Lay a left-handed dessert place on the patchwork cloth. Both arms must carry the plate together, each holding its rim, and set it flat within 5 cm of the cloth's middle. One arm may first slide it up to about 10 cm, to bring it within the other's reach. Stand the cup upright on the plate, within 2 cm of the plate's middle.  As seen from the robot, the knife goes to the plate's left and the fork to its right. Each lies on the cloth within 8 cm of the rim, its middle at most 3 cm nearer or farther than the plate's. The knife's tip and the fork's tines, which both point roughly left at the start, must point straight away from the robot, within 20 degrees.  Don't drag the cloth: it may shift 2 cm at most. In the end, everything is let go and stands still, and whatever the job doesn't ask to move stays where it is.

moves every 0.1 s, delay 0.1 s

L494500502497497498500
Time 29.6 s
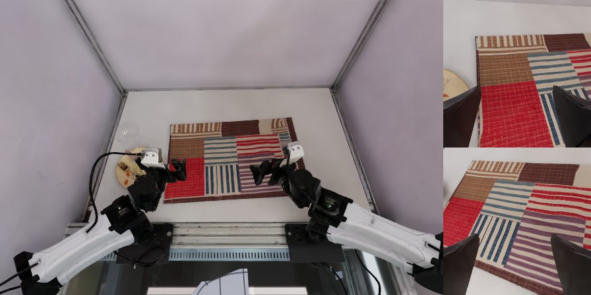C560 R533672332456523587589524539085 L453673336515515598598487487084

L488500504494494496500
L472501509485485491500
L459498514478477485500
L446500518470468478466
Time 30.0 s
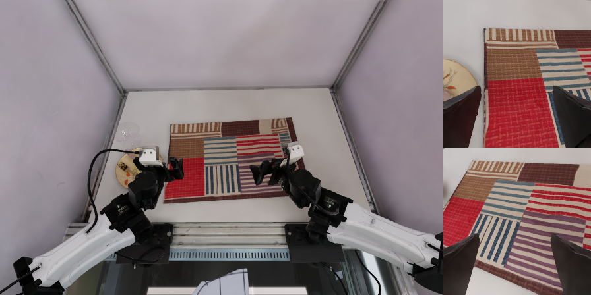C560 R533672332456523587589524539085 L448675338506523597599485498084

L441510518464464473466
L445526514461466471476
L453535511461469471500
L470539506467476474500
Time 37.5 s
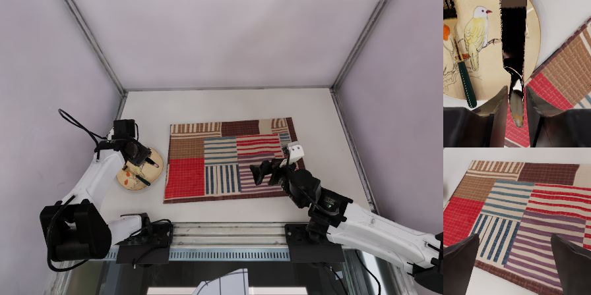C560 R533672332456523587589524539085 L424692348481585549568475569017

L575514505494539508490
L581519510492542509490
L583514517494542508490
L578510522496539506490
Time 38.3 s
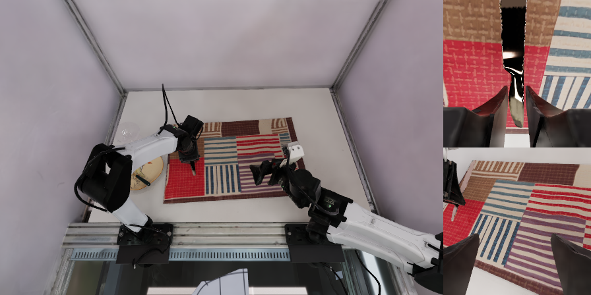C560 R533672332456523587589524539085 L467709351499595532599496512017

L519524507494510503490
L510513504497507501490
L509504505500505500490
L508497505502505498490
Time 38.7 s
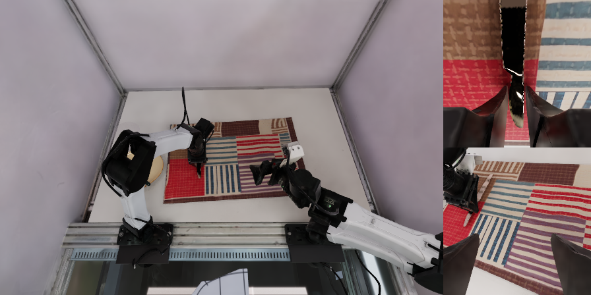C560 R533672332456523587589524539085 L471718352497597523600502505017

L507497504502504498490
L506497504502504498490
L507497504502504498490
L507497503502504498490
L507497503502505498490
L507497503502504498490
L507497503502504498490
L507497503502504498490
L507497503502504499490
L507497503502504498490
L506497504502504499490
L505497504502503498490
L505497504502503499490
L505497504502503498490
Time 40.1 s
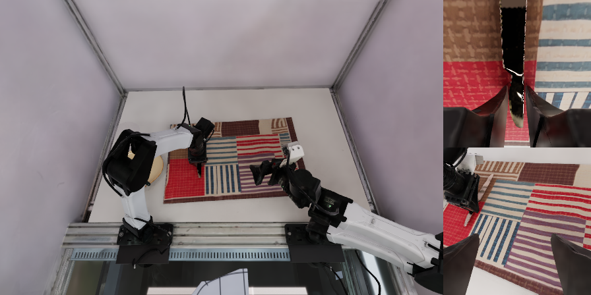C560 R533672332456523587589524539085 L471718352497597523600502504017

L506497504502503498490
L505497504502503498490
L506497504502503499490
L506497504502503499490
L506497504502503499490
L505497504502503498490
L505497503502503498490
L505497503502503499490
L504497503502502499490
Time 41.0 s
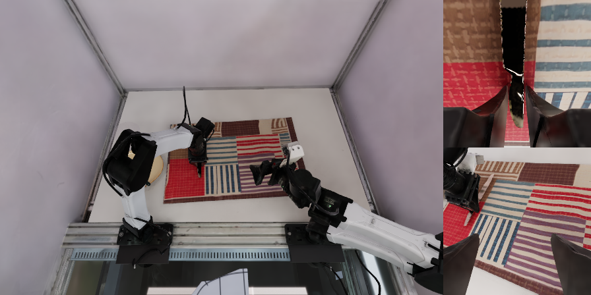C560 R533672332456523587589524539085 L472718353498597523600502504017

L504497503
L504497503502502499518
L504497503502502499518
L504497503502502499517
L504498502
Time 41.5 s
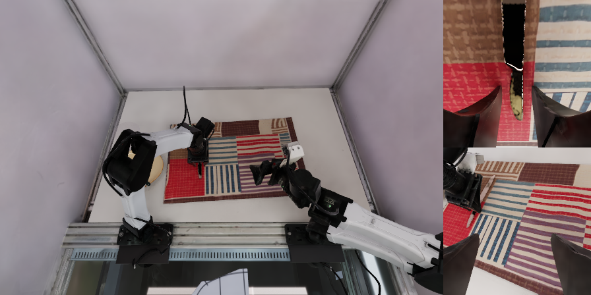C560 R533672332456523587589524539085 L472718353498597523600502503033

L504498502
L504498502
L503498501
R493501503499499501500 L502491501503502498500
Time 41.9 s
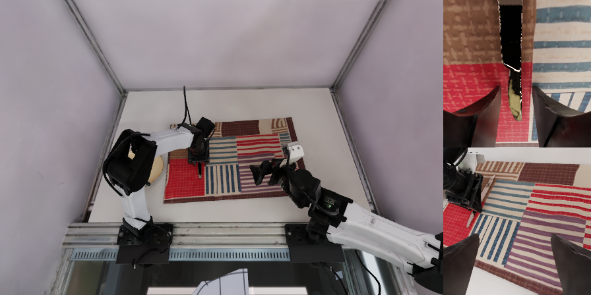C560 R533672332456523587589524539085 L472718353498597524600501503034

R487502505497498502500 L502483501504502497500
R467506512494496504460 L501464501509502494500
R449507518491494507460 L499444500514502491500
R428503526489493512461 L485437492514497488500
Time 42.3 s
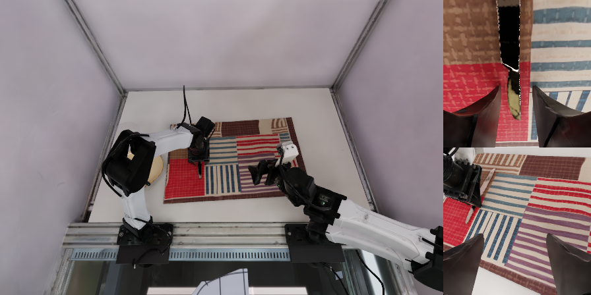C560 R529677333455529584589524540060 L473715354500596527600499502034

R414493532488492517487 L471442483511492487500
R405485535489491522492 L448466468501482487500
R403483535489491524500 L429487459492474486500
R403481534489491525500 L419499451489468483500
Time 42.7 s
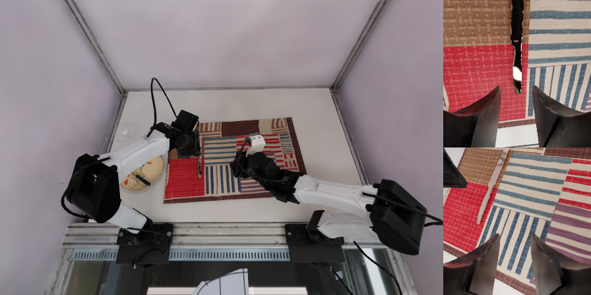C560 R506687341449544574586532540035 L465696352511590541598484510034

R403485534487490523500 L419502446489467480500
R404490533486490521500 L424501446494467477500
R406494532485490520500 L429500447498467476500
R408497530484489519500 L433502447503469476500
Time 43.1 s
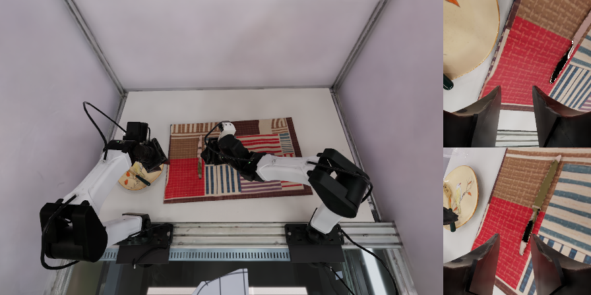C560 R478689352436545563576552540035 L435695339510590541582469549034

R410499529483489517500 L437503448507472477500
R416504525483489514500 L443504451513475479500
R422509520483490512500 L449504456517477482500
R436516509485491508500 L463508470520482487500
